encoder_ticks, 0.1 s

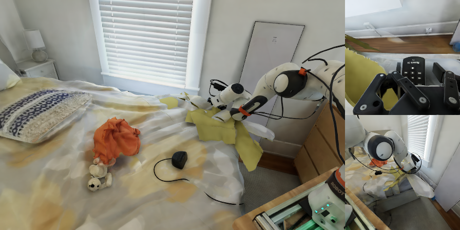R joints -18 81 7 -59 -65 181 -96, 846 -102 26, 66 -8 -75, -50 -80 -35, 68. Camera -68 646 712, 75 -35 -56, -40 -91 4
1845,2967,2133,1375,1307,4102,950,68

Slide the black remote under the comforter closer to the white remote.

1830,3008,2216,1436,1335,4014,829,68
